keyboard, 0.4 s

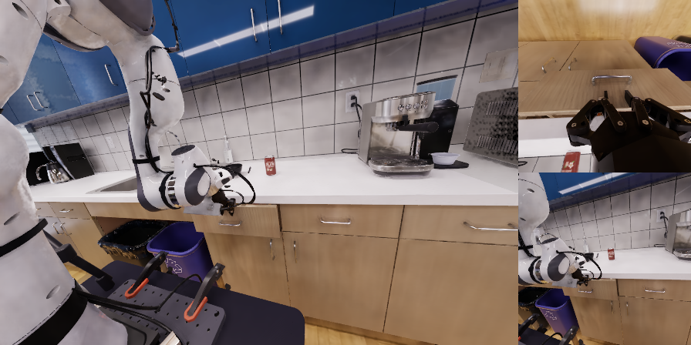R -192 347 578, 10 90 42, -97 -1 25, 44. Camera 464, -4 30 95, 99 14 0

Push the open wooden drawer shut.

-
